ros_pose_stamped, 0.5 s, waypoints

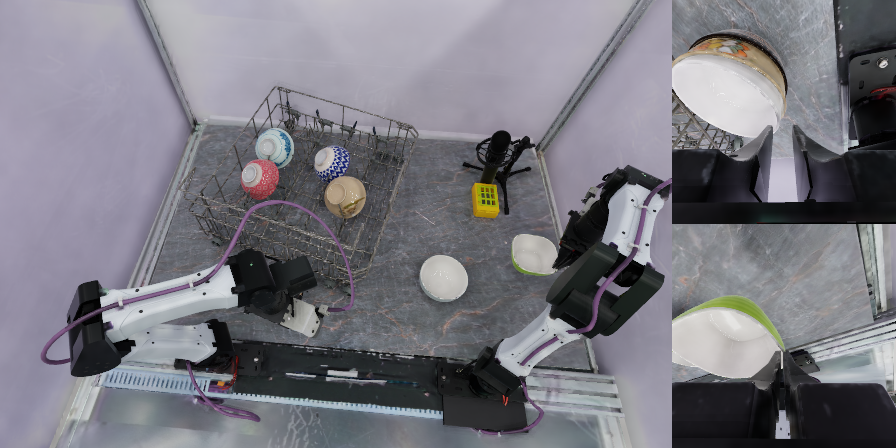R 250 -458 154, -2 2 -100, -50 -87 -1, 3. L 106 202 116, 13 -1 -99, -94 31 -12, 20. Camera -161 27 940, 51 4 -86, 9 -100 1
right_pose: {position: {x: 0.2504, y: -0.4576, z: 0.1544}, orientation: {x: -0.966, y: 0.259, z: 0.011, w: 0.007}}
right_gripper: {position: 0.0034}
left_pose: {position: {x: 0.1061, y: 0.2019, z: 0.1161}, orientation: {x: -0.586, y: 0.807, z: -0.041, w: 0.049}}
left_gripper: {position: 0.0197}

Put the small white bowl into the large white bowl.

right_pose: {position: {x: 0.2505, y: -0.4576, z: 0.1541}, orientation: {x: -0.966, y: 0.259, z: 0.012, w: 0.007}}
right_gripper: {position: 0.0000}
left_pose: {position: {x: 0.1071, y: 0.1937, z: 0.1079}, orientation: {x: -0.576, y: 0.815, z: -0.050, w: 0.036}}
left_gripper: {position: 0.0199}
